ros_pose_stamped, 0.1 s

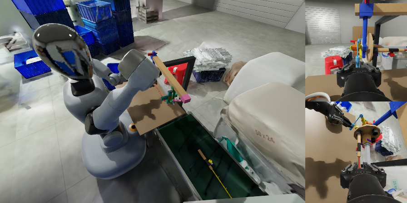R 466 66 631, 56 34 -75, 82 -10 57, 21. L 475 283 575, 98 -13 -17, -13 -99 0, 15. Camera 75 -585 1304, 32 57 -76, 87 -49 0
right_pose: {position: {x: 0.4656, y: 0.0659, z: 0.6310}, orientation: {x: 0.659, y: 0.665, z: 0.341, w: 0.085}}
right_gripper: {position: 0.0207}
left_pose: {position: {x: 0.4751, y: 0.2834, z: 0.5754}, orientation: {x: 0.762, y: -0.047, z: 0.644, w: 0.043}}
left_gripper: {position: 0.0154}

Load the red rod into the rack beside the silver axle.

right_pose: {position: {x: 0.4576, y: 0.0627, z: 0.6425}, orientation: {x: 0.658, y: 0.666, z: 0.342, w: 0.084}}
right_gripper: {position: 0.0218}
left_pose: {position: {x: 0.4752, y: 0.2835, z: 0.5756}, orientation: {x: 0.763, y: -0.047, z: 0.644, w: 0.042}}
left_gripper: {position: 0.0000}
